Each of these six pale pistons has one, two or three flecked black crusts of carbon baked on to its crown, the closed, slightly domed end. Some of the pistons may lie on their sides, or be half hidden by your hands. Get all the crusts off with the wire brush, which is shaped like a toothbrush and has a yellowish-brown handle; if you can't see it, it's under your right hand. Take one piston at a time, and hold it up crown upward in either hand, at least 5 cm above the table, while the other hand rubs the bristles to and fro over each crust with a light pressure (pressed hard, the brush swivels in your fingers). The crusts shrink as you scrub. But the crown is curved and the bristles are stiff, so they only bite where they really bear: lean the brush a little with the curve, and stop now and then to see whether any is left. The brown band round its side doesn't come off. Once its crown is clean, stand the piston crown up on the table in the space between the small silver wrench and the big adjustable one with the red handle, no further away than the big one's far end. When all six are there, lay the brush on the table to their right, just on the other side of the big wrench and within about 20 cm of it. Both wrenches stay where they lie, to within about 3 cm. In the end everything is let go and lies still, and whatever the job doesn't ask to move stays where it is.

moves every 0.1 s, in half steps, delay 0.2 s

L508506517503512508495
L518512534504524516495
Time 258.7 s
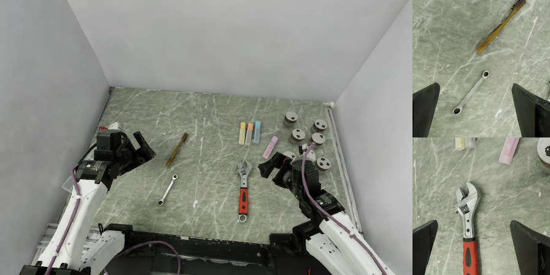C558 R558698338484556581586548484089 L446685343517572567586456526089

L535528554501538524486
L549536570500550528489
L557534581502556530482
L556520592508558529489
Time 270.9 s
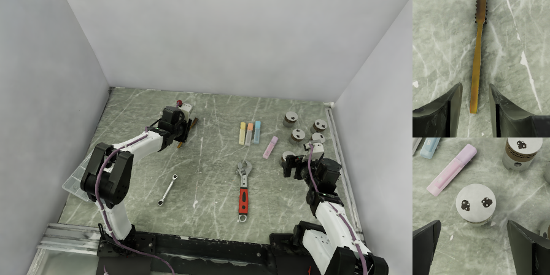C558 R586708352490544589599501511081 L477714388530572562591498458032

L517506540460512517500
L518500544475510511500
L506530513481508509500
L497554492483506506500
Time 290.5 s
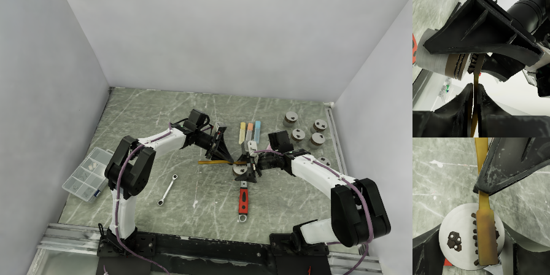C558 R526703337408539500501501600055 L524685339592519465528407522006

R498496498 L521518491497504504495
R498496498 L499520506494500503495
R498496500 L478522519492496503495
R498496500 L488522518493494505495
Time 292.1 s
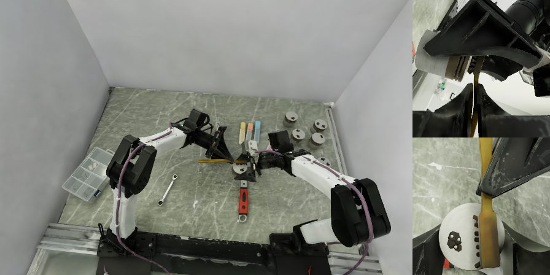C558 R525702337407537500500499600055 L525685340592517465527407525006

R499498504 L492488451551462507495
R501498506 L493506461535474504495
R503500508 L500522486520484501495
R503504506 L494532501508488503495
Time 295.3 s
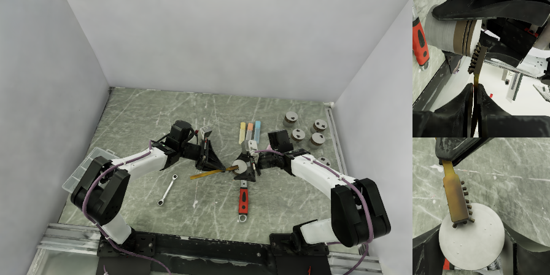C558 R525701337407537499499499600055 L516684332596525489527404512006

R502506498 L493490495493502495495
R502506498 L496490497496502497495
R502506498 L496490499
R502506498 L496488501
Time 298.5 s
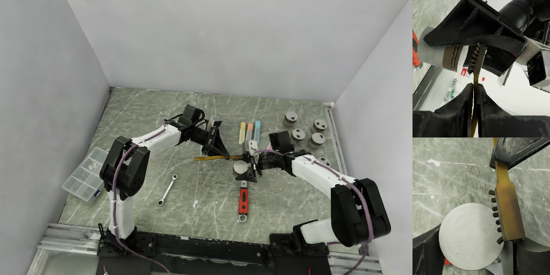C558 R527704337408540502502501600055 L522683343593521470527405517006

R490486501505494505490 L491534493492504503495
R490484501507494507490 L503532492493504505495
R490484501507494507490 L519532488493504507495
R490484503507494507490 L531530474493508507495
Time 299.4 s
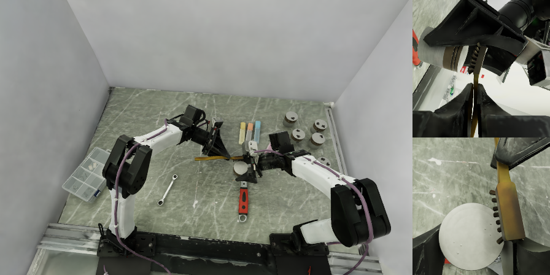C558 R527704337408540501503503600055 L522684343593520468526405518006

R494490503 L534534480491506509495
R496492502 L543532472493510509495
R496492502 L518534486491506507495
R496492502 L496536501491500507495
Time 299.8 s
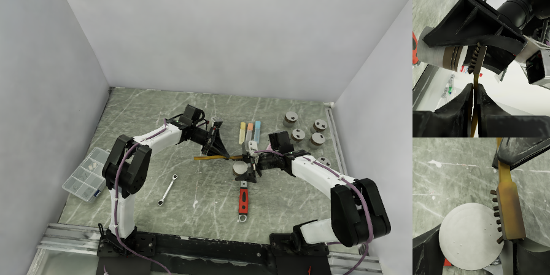C558 R526703337408539501501501600055 L521683343593518467525405519006

R496492502 L510536497491500509495
R496492502 L523538493491500511495
R498496502 L545542502500496514495
R500496502 L564546512508492517495
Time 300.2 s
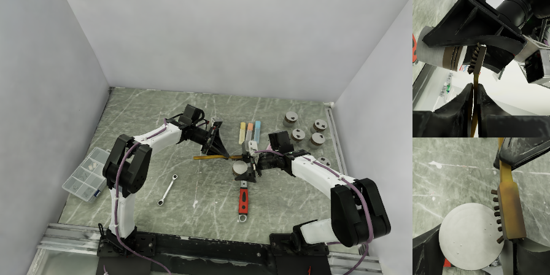C558 R526703337408538500501501600055 L521683343593517466525405521006

L557530501528480515495
L549514486548468514495
R494496497 L534510451558464513495
R494496497 L523508426558464513495
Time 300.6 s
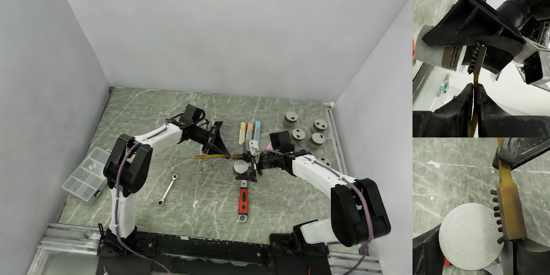C558 R527703338408538502502501600055 L522682344593518469525406521006

R494496499 L524524436537480509495
R502500504 L523544459519490506495
R519518506493510493490 L499554496505488507495
R523526503489512489490 L476560503496484513495
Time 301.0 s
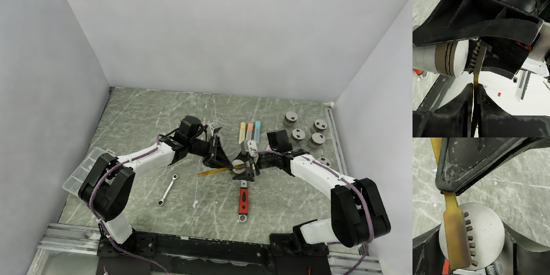C558 R523700337406534497496496600055 L524682331595527485527404499006

R520526499489510489490 L501544510496490513495
R518524500491508491490 L529534520496492515495
R516520500491508493490 L520532516498494512495
R510518497493506493490 L505530507499494510495
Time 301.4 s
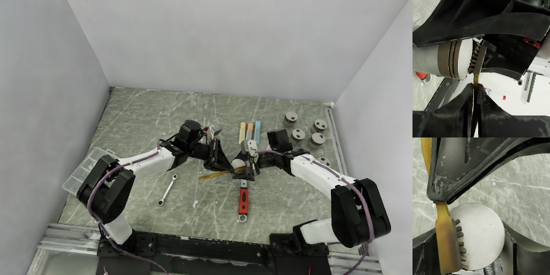C558 R523700337406535498497496600055 L525684331596527488526404496006

R505516491493502495490 L480538488495494511495
R503514492494500497490 L467546480492492513495
R499508492 L495534491496496513495
R498502498 L528520511501498510495
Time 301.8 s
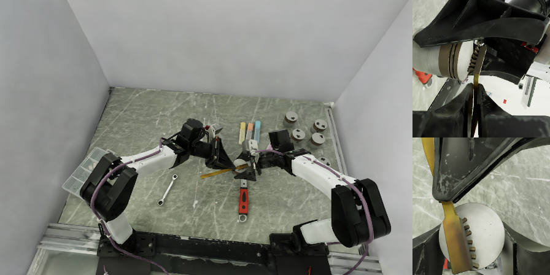C558 R525702337407537500500499600055 L525685332595528489528404497006

L524518511503498508495
L507520505505498505495
L482532486499498508495
L469540480498494512495
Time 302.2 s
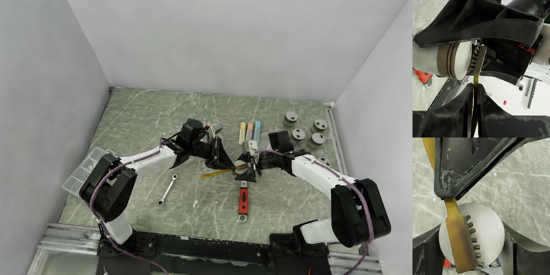C558 R526702337407538500500500600055 L526684333595529490529404497006

L497528492499498510495
R496498502 L529520506501500510495
R496498502 L523518507503500508495
R498498502 L508520501505500505495
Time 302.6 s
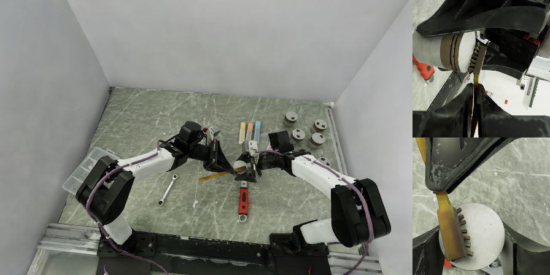C558 R526702337407538500500500600055 L525685331595530490530405497006

R498498502 L481532480501500508495
R498496502 L468538472497500508495
R498496500 L470508472497502504495
R498494500 L479476475496506499495
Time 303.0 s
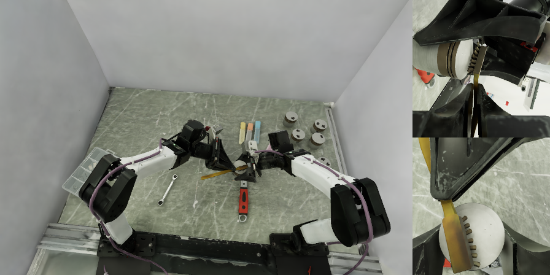C558 R526703337407538500500501600055 L526686331595530490530405496006

R498494500 L467470492487506494495
R498494500 L452474502479506491495
R500496500 L440490518471500492495
R500496500 L436504522465496494495
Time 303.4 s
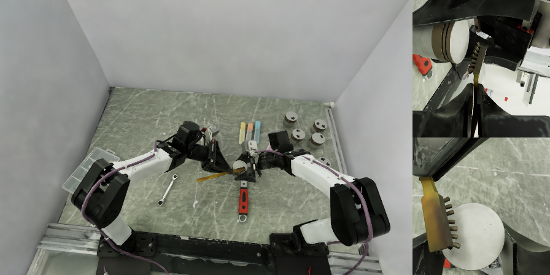C558 R525703337407538500500500600055 L522682329595528489528404496006

L456510506471500498495
L476516489476502499495
L493518479482506502495
L497520478484506502495
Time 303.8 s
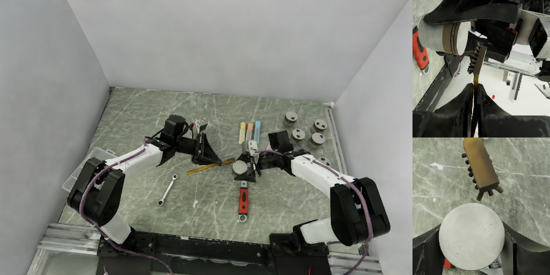C558 R525703337407537499499500600055 L514679336597523491523403505006

L498518482488504504495
L498520484488504504495
L498520486488502504495
L499516490490502503495
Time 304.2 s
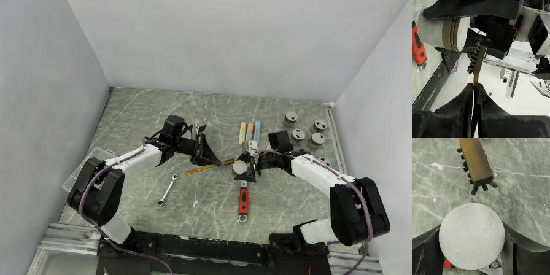C558 R525703337407537499499500600055 L513679335597522489523403508006

L501514494492502503495
L502508498
L502508498
L502504500
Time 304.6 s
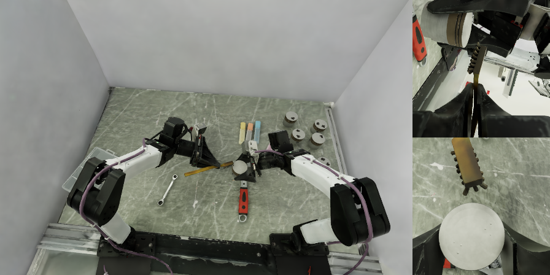C558 R525703337407537499499500600055 L512681334597522488523403511006

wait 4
L502496502
L502496502
L502496502
L500496502
L500496502
L500496502
L508502501492512501495
L516510500480526505495
L537510517480532505495
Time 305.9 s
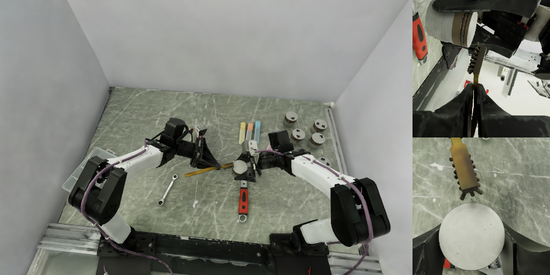C558 R525702337407537499499500600055 L513682333596523487525404513006

L548508528484532502495
L553508519490526499495
L552508509496522499495
L533520502494512501495
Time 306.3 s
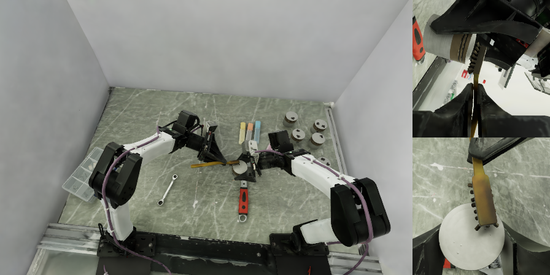C558 R525702337407537499499500600055 L519684339594523473528406517006

L515530504494506503495
L511522494496506501495
R499498504 L519518488500508502495
R499498506 L492518503498502502495
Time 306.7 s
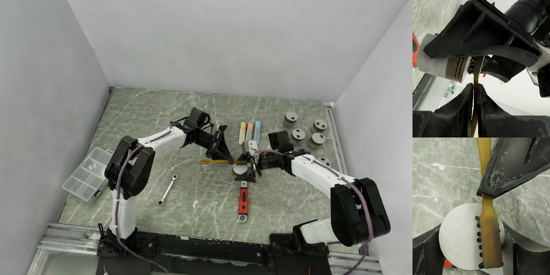C558 R525703336407538499499502600055 L525685340591521465528406518006

R499498506 L466520517498494502495
R499496506 L474520517497492504495
R499498506 L493520509495492509495
R499498504 L509518495495498509495
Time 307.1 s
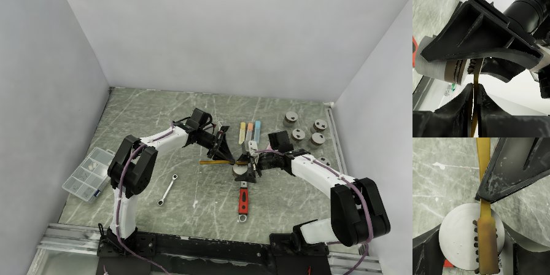C558 R525703336407538499499502600055 L525685340591519463527405517006

L522516481497504506495
L496520499497498504495
L468522516495492505495
L478522519493490507495
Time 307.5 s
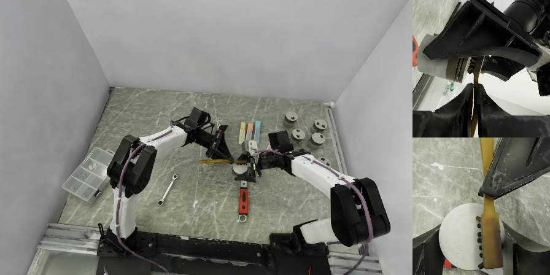C558 R525702337407537499500501600055 L525685340591519463527405518006

L496524513493492509495
L512522496495498509495
L524520485497504508495
L496522502497498506495
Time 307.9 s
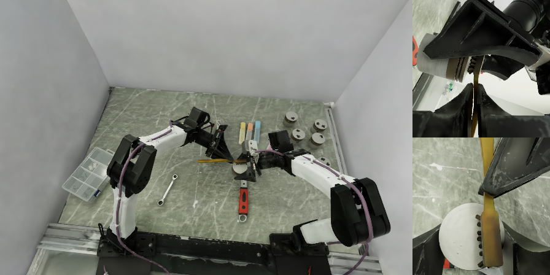C558 R525702337407537500500500600055 L524685341591518463527406520006

L468524518495492505495
L476524517493490509495
L495524511493492511495
L520528514502490512495
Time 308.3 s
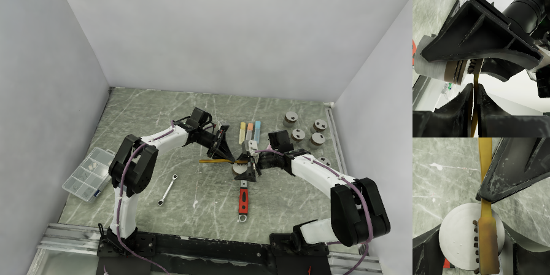C558 R525702337407537500500500600055 L525685340591518462527406520006

L541530521510486515495
L534514512530474512495
L522496497548462512495
L498490466554460509495
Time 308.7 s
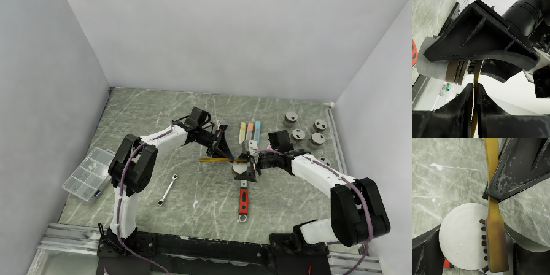C558 R525702337407537500500500600055 L526685342591518464527406521006

L482486442553460507495
L486504455537472505495
L494522485524480501495
R502504498 L487530508512482502495
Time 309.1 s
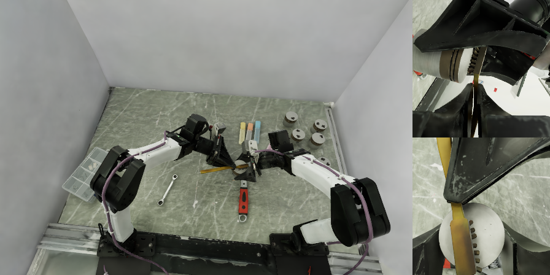C558 R525702337407537499499500600055 L526685332594528480529405505006

R502506498 L472538502503484508495
R502506498 L500528512503486510495
R502504498 L528520527502490512495
R502504498 L519518520501492510495
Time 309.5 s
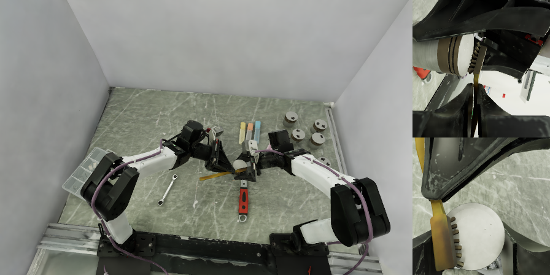C558 R525702337407536499499499600055 L525685330595527485527404498006

R502504498 L502518512503490508495
R502504498 L471526498501488510495
R502504498 L454534490498484512495
R502502498 L484526504500488512495
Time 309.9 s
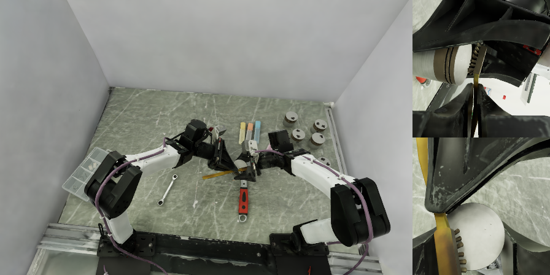C558 R525702337407537499499499600055 L528686331595527485527404497006

L521518520502492512495
L514518516501494510495
L497518510505494507495
L469526496503490508495
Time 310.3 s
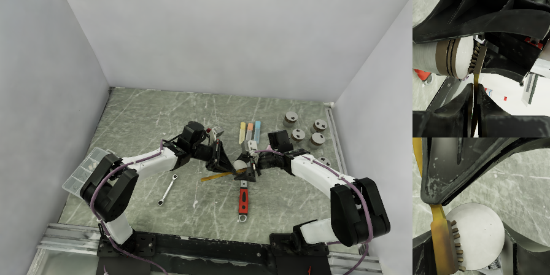C558 R525702337407537499499500600055 L527686330595528487528404497006

L454534490500488512495
L484526502502490512495
L521516520502494512495
L512516515503496510495
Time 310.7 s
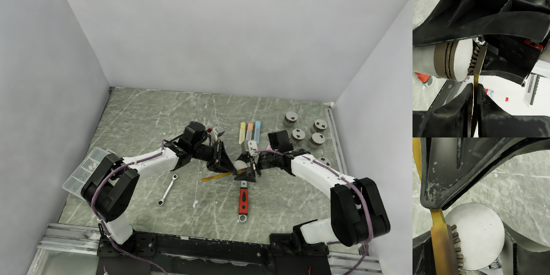C558 R525702337407537499499501600055 L527686330595529488528404496006

L495516509507494505495
L466524490505494507495
L451530480501492508495
L455504480499496506495
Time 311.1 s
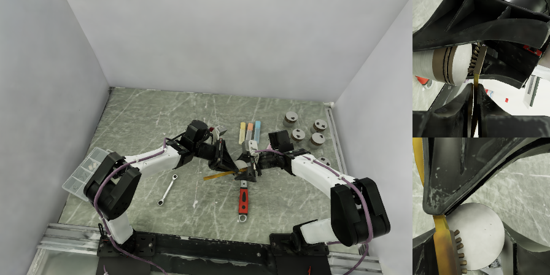C558 R525702337407537499500501600055 L528686330595530487529404496006

L463476479496500501495
L453472492484502498495
L442470503477502491495
R501502504 L432478517472498487495
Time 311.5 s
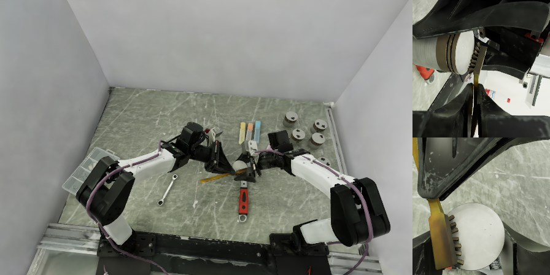C558 R525702336407537498499501600055 L525685329595530489530405495006

L427488528470494490495
L447494513477494493495
R502504498 L470494502487498494495
R502504498 L485498492492500497495
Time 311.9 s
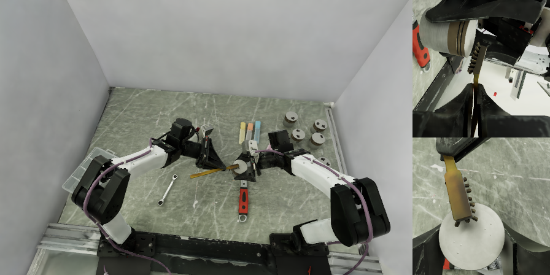C558 R525702337407536499499499600055 L516683333596525487526404507006

R502504498 L491498493
R502504498 L491498495
R502504498 L492498497
R502504498 L494498497
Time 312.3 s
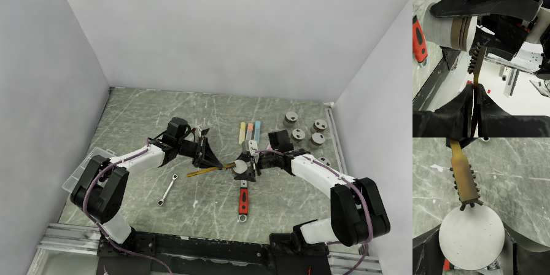C558 R525702337407536499499499600055 L514682333596523486524404511006

R502504498 L496494499
R502504498 L496492502
L496490502
L499494504
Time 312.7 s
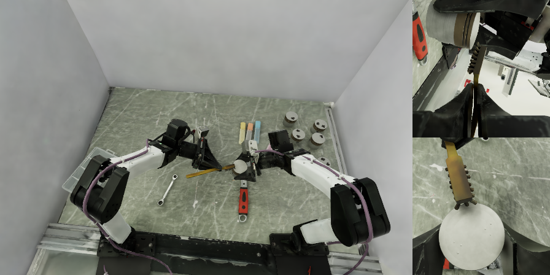C558 R525702337407537499499499600055 L514683332596523486524404513006

hold
hold
hold
hold
